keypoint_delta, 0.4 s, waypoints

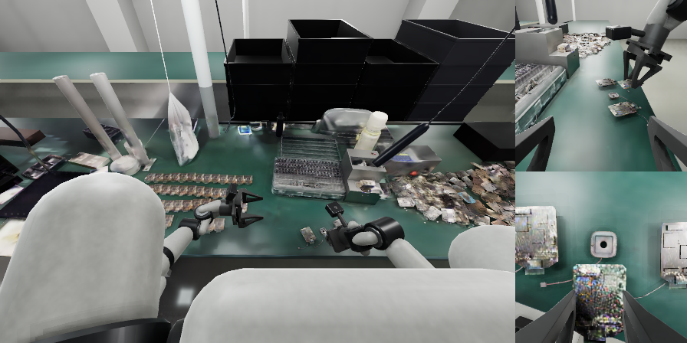R 259 648 302, -14 92 38, 94 0 34, 35. L 6 571 376, 100 0 0, 0 0 -100, 75. Base. Camera 694, 0 72 69, 100 0 0

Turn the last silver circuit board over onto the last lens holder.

R500502504513500507493499501 L500500500501499496501499505 B500500500
